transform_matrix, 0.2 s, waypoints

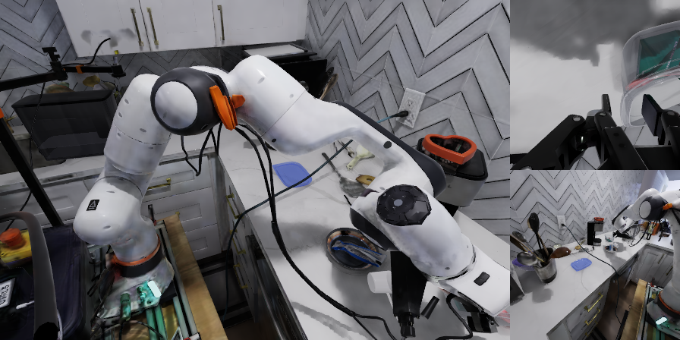R 577 -547 71, 55 -38 -74, 72 67 19, 36. Camera 81 -556 572, 38 73 -57, 88 -47 -2
matrix: -0.425 0.719 0.549 0.577 0.640 0.668 -0.379 -0.547 -0.640 0.190 -0.745 0.071; gripper: 0.036

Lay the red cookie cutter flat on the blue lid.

matrix: -0.503 0.664 0.554 0.563 0.590 0.732 -0.341 -0.515 -0.632 0.155 -0.759 0.125
